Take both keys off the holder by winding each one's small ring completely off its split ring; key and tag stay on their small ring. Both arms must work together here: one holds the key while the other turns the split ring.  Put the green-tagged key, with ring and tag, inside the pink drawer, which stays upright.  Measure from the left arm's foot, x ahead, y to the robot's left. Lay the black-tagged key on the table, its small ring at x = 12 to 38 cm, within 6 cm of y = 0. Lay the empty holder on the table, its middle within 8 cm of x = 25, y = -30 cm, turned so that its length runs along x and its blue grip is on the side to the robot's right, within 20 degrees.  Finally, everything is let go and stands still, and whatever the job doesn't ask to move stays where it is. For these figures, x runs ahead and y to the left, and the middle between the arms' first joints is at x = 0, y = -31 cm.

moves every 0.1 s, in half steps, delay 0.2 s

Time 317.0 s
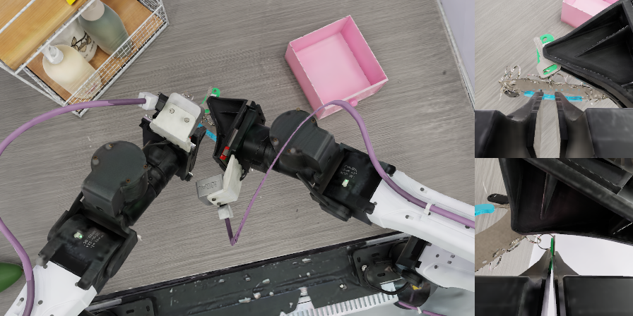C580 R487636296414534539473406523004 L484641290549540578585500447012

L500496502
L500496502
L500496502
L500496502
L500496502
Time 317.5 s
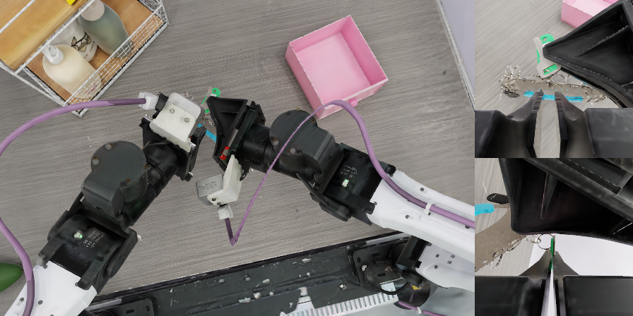C580 R487636296414534539473406523004 L484641290549540578585500447012

L500496502
hold
hold
hold
hold
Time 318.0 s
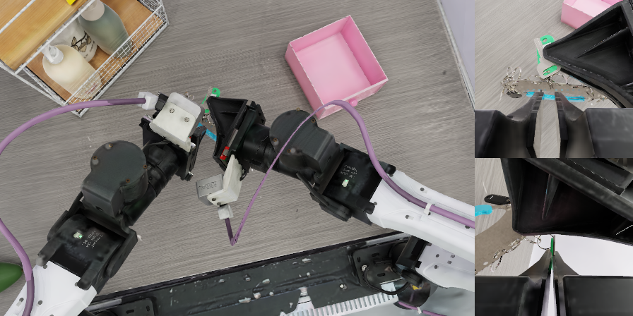C580 R487636296414534539473406523004 L484641290549540578585500447012

hold
hold
hold
hold
hold
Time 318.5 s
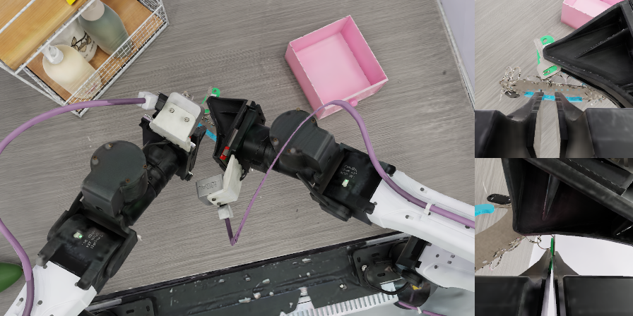C580 R487636296414534539473406523004 L484641290549540578585500447012

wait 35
L504502503
L505504505
L507504508
L508506510
L510508510
L512512511
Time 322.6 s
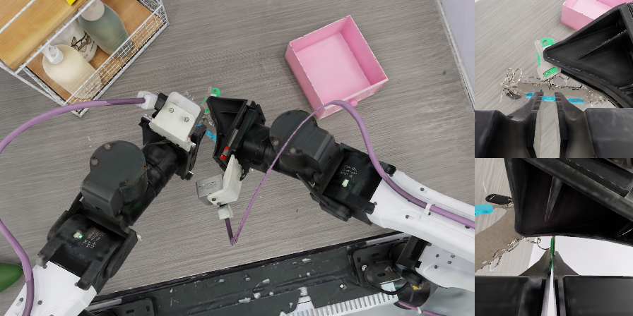C580 R487636296414534539473406523004 L485640290549539578585500447012

L512516511
L512516511
L514514511
L514512509
L513512507
